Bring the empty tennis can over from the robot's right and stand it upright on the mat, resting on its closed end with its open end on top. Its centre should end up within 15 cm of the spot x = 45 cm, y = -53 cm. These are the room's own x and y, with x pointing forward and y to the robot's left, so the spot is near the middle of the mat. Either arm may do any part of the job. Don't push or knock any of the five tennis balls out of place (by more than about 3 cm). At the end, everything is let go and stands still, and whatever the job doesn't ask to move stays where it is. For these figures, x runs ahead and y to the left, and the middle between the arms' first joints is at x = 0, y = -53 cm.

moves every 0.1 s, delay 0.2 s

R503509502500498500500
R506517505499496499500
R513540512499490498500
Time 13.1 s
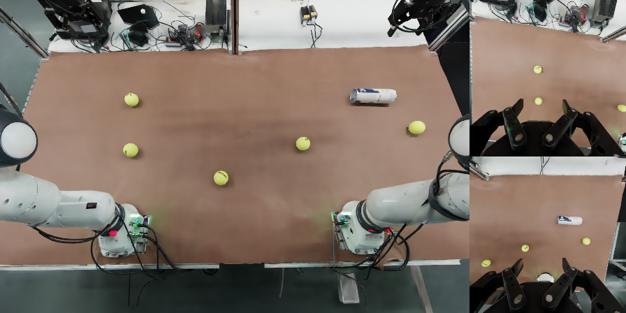C570 R639639406501600493600500505084e637597296 L378644415504600503599496514086e373597296

R521559519498484497500
R528577524497476496500
R532586526495470495500
R533587526495465494500
R532585527495462493500
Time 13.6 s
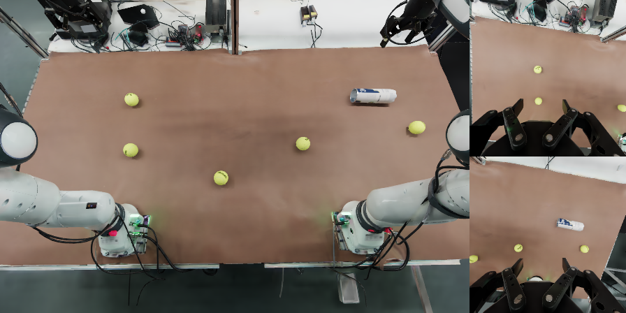C570 R644660412505599491596498526084e637598300 L378644415504600503599496514086e373597296

R530579526495461493500
R529575525495460493500
R528572524495460494500
R528571524495459494500
R529572523494460494500
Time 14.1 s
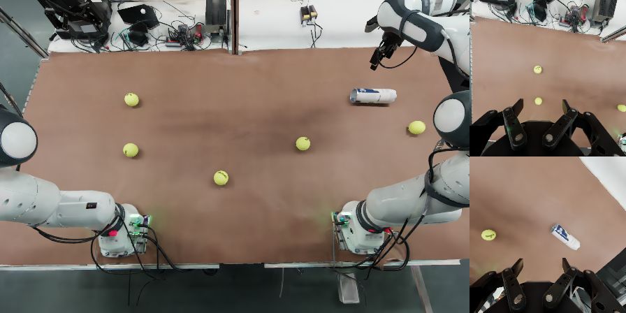C570 R655693423518598489572495570084e638603312 L378644415504600503599496514086e373597296

R529573522494460493500
R529577522494460493500
R529580521495460494500
R528576517496467495500
R526569512496473496500
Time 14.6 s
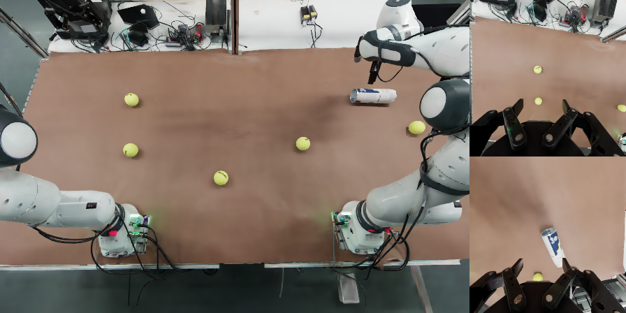C570 R665722431530595494527498596084e640611324 L378644415504600503599496514086e373597296

R521550508498483498500
R516533505499490499500
R510514504500495499500
R506501504501497499500
R504494505501497499500
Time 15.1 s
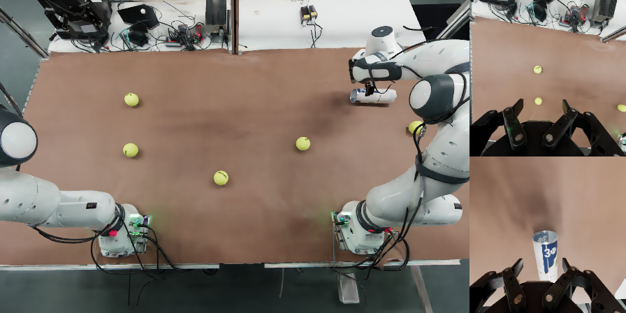C570 R672745433533594497506501600084e643619333 L378644415504600503599496514086e373597296

R504493505501497499500
R504493504
R504493504
R503494503
R503495502
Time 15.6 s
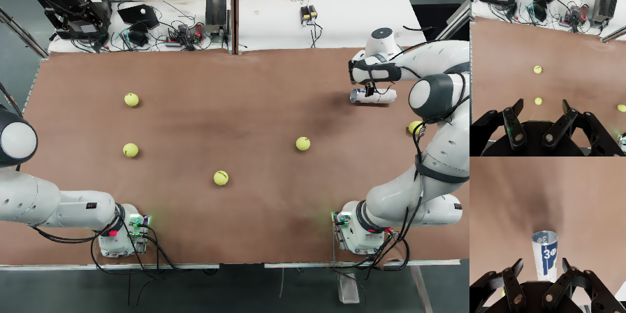C570 R672745434533594497505501600084e643619333 L378644415504600503599496514086e373597296

R502496500
R501498499
hold
hold
R499501498
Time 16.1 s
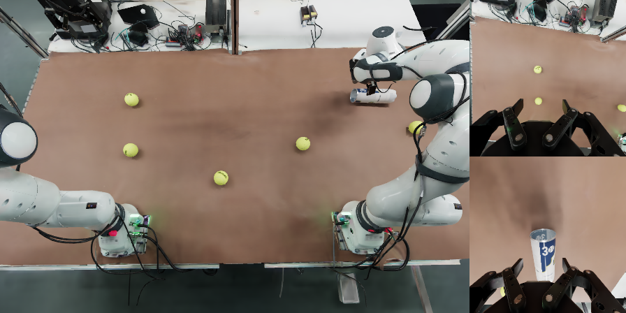C570 R673743434534594499504500600084e643619333 L378644415504600503599496514086e373597296

R499501498
R499501498
R499501498
R499501498
R499501498
R499501498
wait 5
R500504500
R501508499
R505519499
R509529500
R513537501
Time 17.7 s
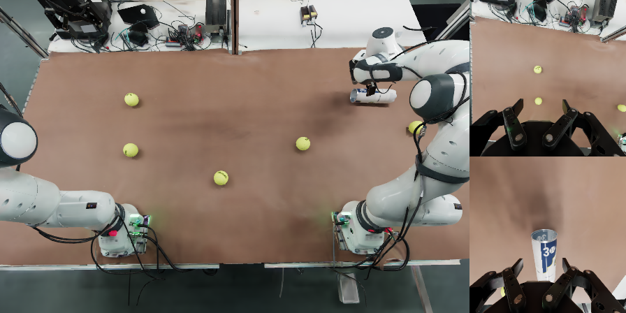C570 R673745433534594498503501600084e644619334 L378644415504600503599496514086e373597296

R516542503
R516541504
R515538505501502499500
R513531507501503499500
R512525507501503498500
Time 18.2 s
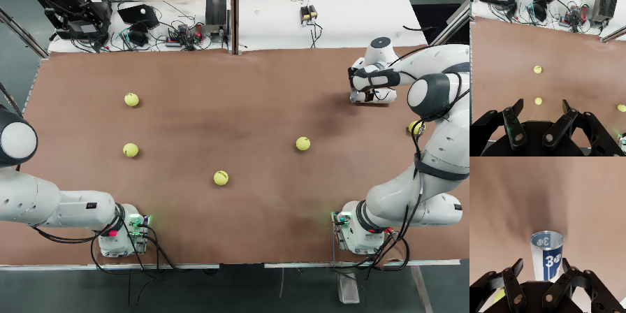C570 R677756432533594499502501600085e645623337 L378644415504600503599496514086e373597296

R511521506500503498500
R510517509
R508511511
R507508512
R507506512502502499460
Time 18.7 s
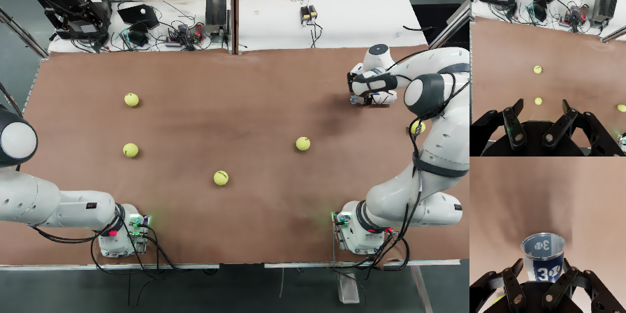C570 R678762430533594497503502600085e646626339 L378644415504600503599496514086e373597296

R507506511502502499460
R507506511502502499460
R506507509501501499460
R504506507501501499460
R503506505500500499460
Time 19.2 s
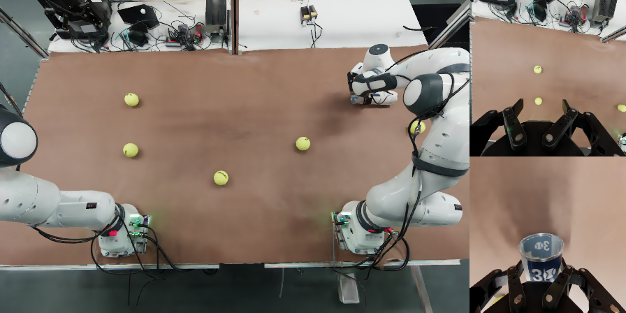C570 R679762432533594498504500600074e646627340 L378644415504600503599496514086e373597296

R502506503
R502506502
R501506501
R501506500
R500497500
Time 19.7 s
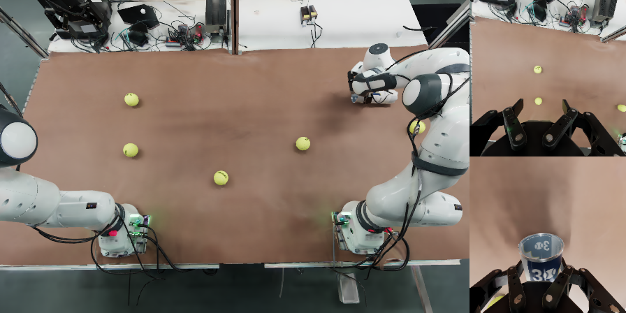C570 R680762433534594499504500600074e646627340 L378644415504600503599496514086e373597296

R500488500
R487468496498499503490
R474448491497498506490
R451435482494495512490
R432427473492493518490
R435437470492493518490
R445451467493493515490
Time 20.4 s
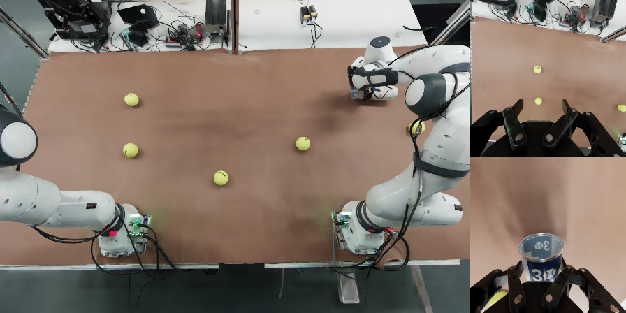C570 R671751435528596498501502600074e646623337 L378644415504600503599496514086e373597296

R465471469495495511490
R478485472496497508490
R486492475497498506490
R489493478497498505490
R488491480498498505490
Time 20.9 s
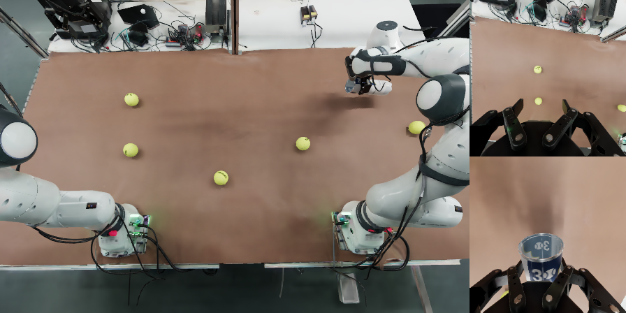C570 R661741432519598495497506600074e645616330 L378644415504600503599496514086e373597296

R487490482498498505490
R489489484498498504490
R493489487499499503490
R496491491
R499495495
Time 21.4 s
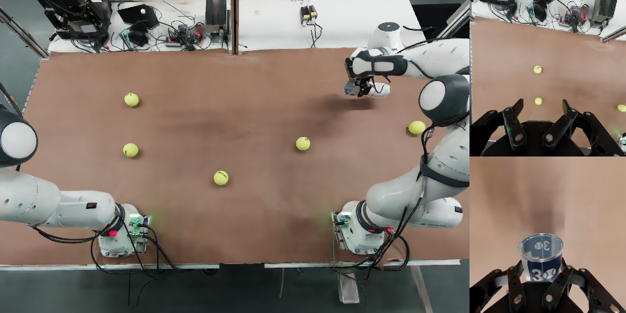C570 R658740428515599494495507600074e645615329 L378644415504600503599496514086e373597296

R500500498
R500503501
R500504503
R501503504
R501503504
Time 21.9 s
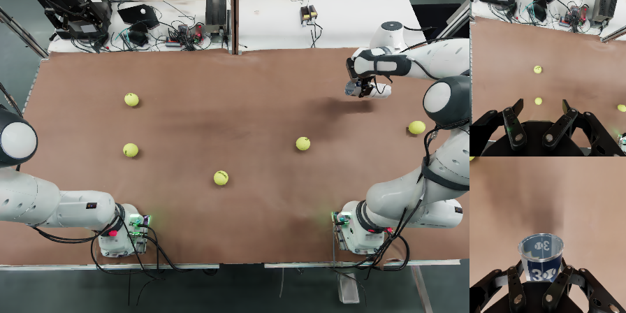C570 R658738426515599493495508600074e645613326 L378644415504600503599496514086e373597296

R501503504
R500503504
R500503504
R500502505
R500501505
R500500505
R500500504
R500500503
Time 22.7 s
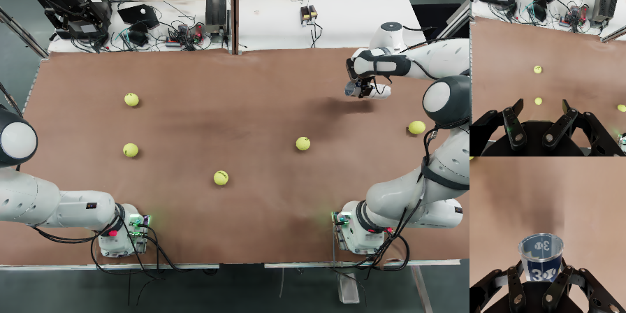C570 R658739426514599493495508600074e645613327 L378644415504600503599496514086e373597296

hold
hold
hold
hold
hold
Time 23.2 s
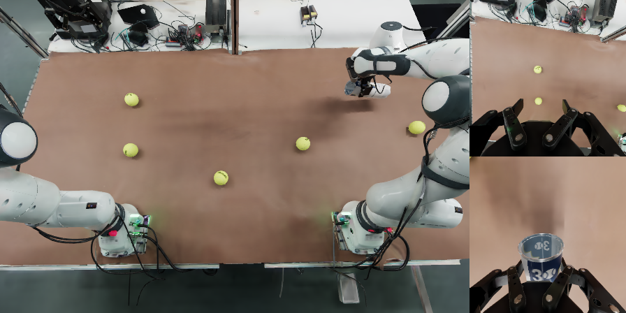C570 R658739427514599493495507600074e645614327 L378644415504600503599496514086e373597296

R491496497499499502490
R483492494498498504490
R462482488496495509490
R445473481494493513490
R430465475493492517490
R423460471493491519490
R421461468492490520490
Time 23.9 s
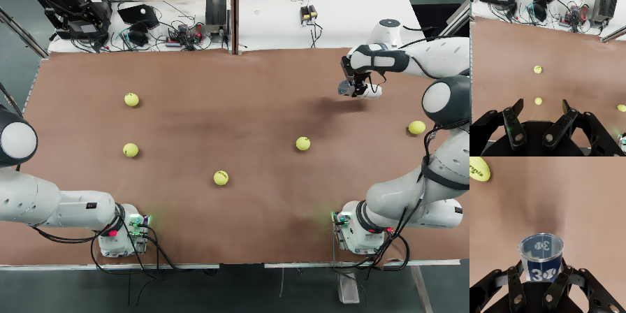C570 R642736425501599489488511599074e644612326 L378644415504600503599496514086e373597296

R421465466492490520490
R421470466492490520490
R421474467492490520490
R421477468492490520490
R421478469491490520490
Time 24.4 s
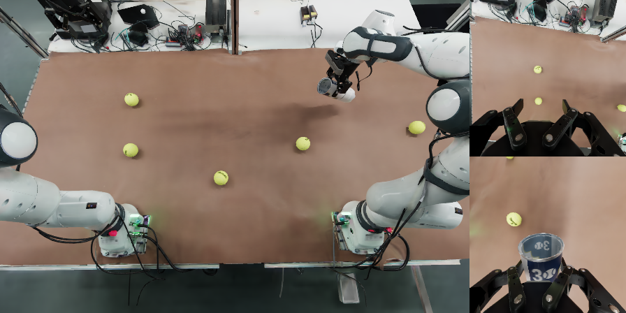C570 R607723415475594478472515595074e640609322 L378644415504600503599496514086e373597296

R420480470491491521490
R419483472491491521490
R417488474491490521490
R416491474491490521490
R414495475490490522490
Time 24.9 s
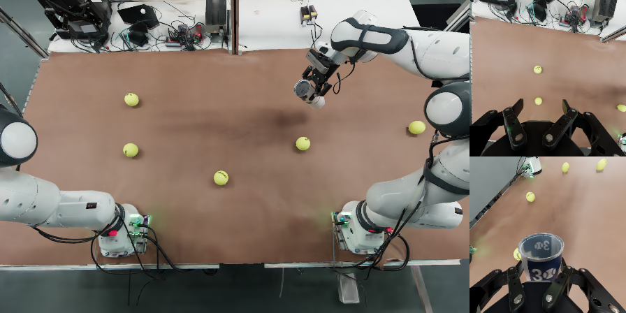C570 R574715403453581464456514589074e638610323 L378644415504600503599496514086e373597296

R413496475490490522490
R414499475490490522490
R415501476490490521490
R419504478490490520490
R423506479491491520490
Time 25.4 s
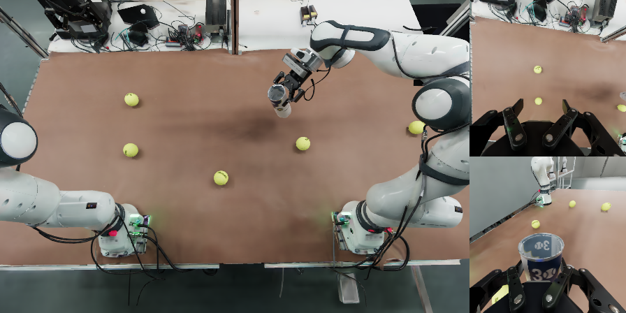C570 R540712393438561450442507581074e635618332 L378644415504600503599496514086e373597296

R430510482491492518490
R436513484492492517490
R446518487493494514490
R452521489493495512490
R465526492495496508490
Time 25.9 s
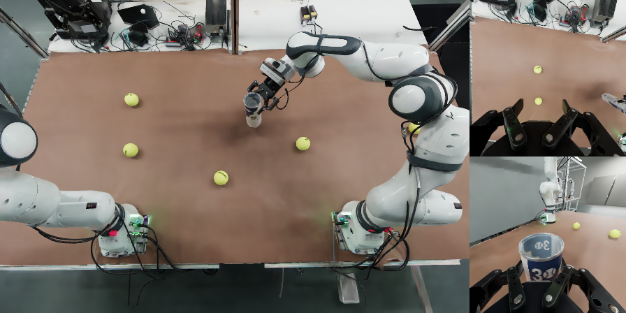C570 R514716386433541439433500574074e629633344 L378644415504600503599496514086e373597296

R475529494497498505490
R486527496498499502490
R493526498
R497521499
R499517499
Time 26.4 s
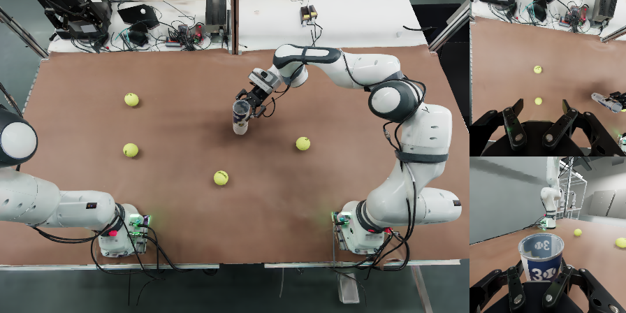C570 R504725383431532435431498572074e624645350 L378644415504600503599496514086e373597296

R499513499
R499510498502499497490
R499509497502498497490
R499509496502498497490
R500510496502498497490
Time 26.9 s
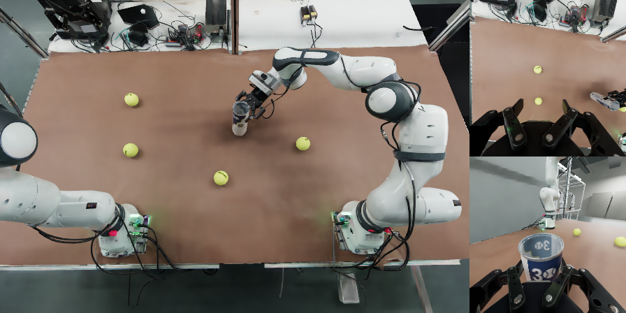C570 R504727384430531436432497573074e624648351 L378644415504600503599496514086e373597296

R500510496501498497490
R501509496501499497490
R501507497501499497490
R501505499
R502505499
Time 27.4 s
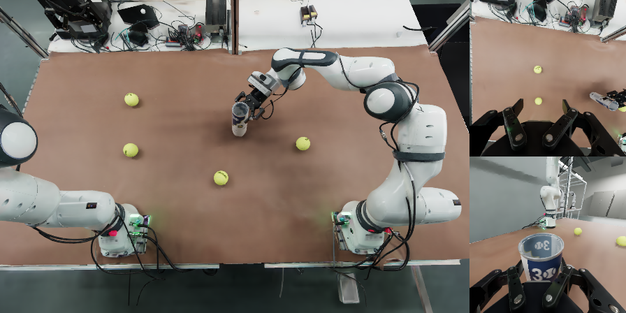C570 R503728383431532435431498572074e623648351 L378644415504600503599496514086e373597296

R502504499
R502504500
R503504500
R503504500
R503504500
R503504500
R503504500
R503504500
R503504500500500499514
R503504500500500499510
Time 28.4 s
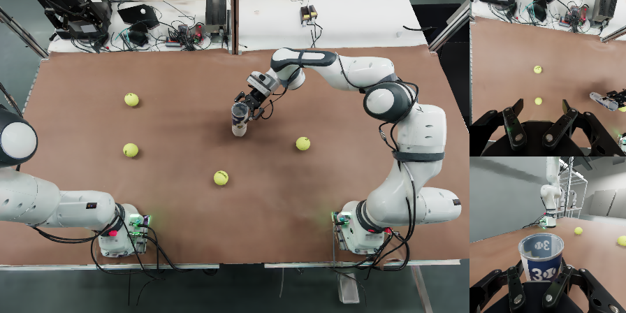C570 R503728383432533435430498572074e623648351 L378644415504600503599496514086e373597296

R503504500500500499510
R502503500500500499509
R498496498
R496492497
R496491498
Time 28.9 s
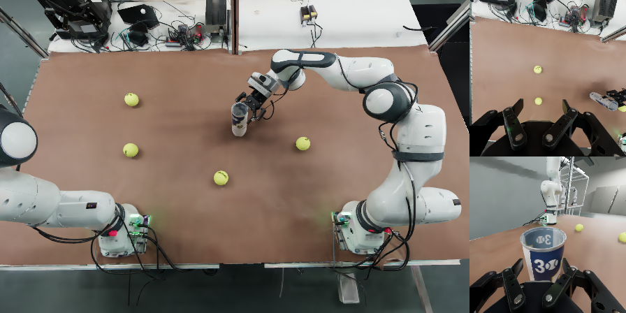C570 R505732384433536435430499571084e623649351 L378644415504600503599496514086e373597296

R496491498
R497491499
R498492499
R499493500
R503492504
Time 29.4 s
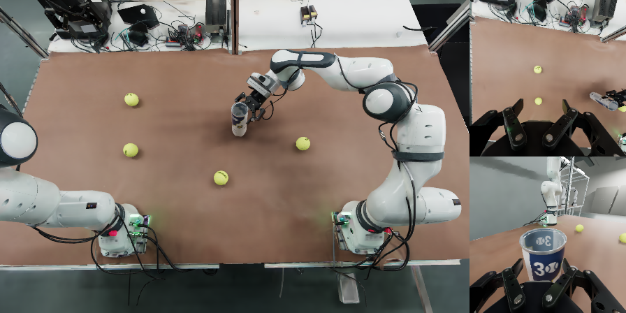C570 R504731383433535435430498571084e623649351 L378644415504600503599496514086e373597296

R508492507
R517486516
R525480523
R534467531
R540459536
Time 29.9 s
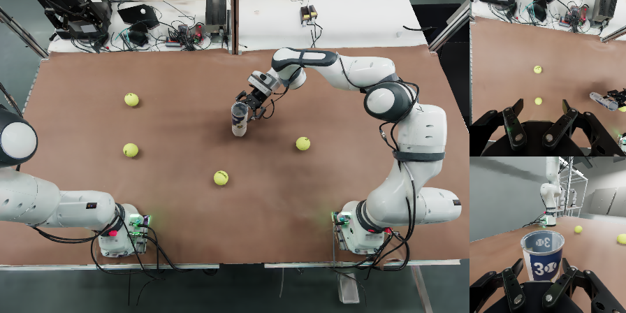C570 R506728386432534435431498572084e624648351 L378644415504600503599496514086e373597296

R535461531
R528467524
R516482512
R507495503501498498500
R503503499
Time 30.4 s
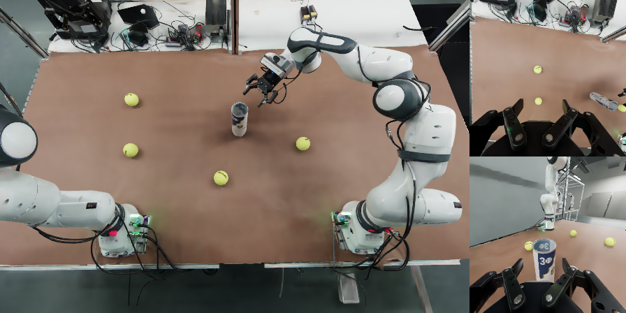C570 R518712397430532436432498573084e629645350 L378644415504600503599496514086e373597296

R502506498
R503506498
R503506499
R503506499
R503506500
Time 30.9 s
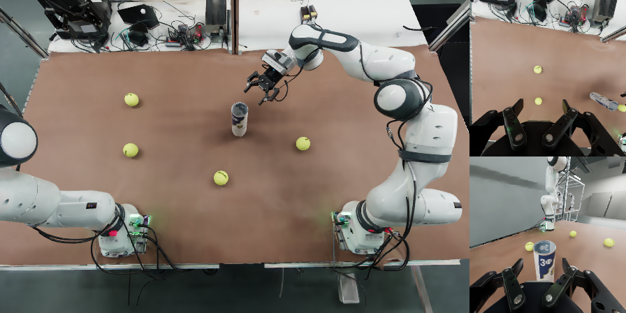C570 R518712397431532435431498573084e629645350 L378644415504600503599496514086e373597296

R502505501
R501503501
R500501502
R500500502
hold
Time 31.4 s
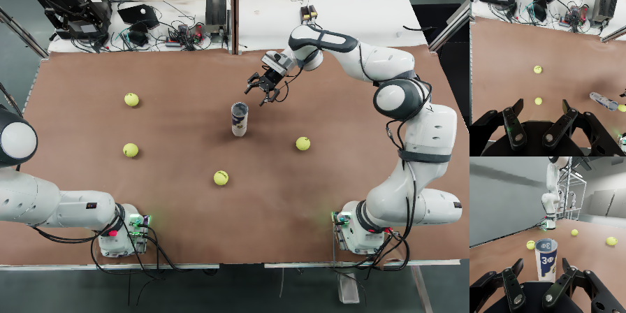C570 R518713397432534435430499572084e629645350 L378644415504600503599496514086e373597296

hold
hold
hold
hold
hold
